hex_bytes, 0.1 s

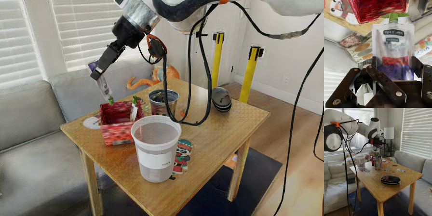R -177 217 542, -65 75 -13, 4 -14 -99, 67. Camera 435, 0 52 85, 100 0 0

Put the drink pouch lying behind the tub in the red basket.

81F7FD8197FD7F77ADB1C
